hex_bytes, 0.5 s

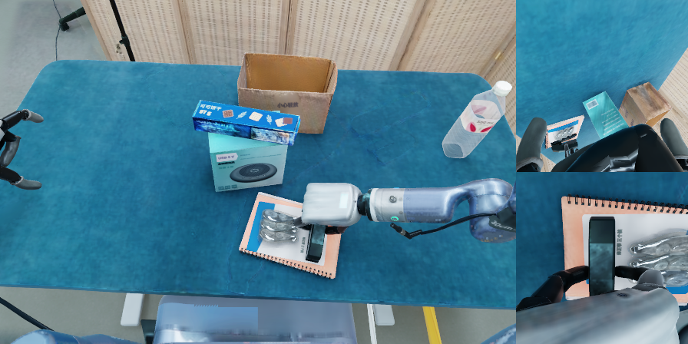R 130 648 295, 0 100 0, -98 0 21, 27, tips 11 97 110, 2 121 140, -8 83 87, -26 81 81, -40 82 67. L -399 496 374, 60 70 38, -3 -46 89, 103, tips 20 70 131, 30 164 132, 33 87 88, 41 86 64, 54 83 51. Camera 697, 1 83 56, 100 -1 0

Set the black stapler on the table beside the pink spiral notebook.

8027FF4A9800800800FFF800800800800800800800800800800800800800800800800800800800800800000800800800800800800800800800800800800800800800
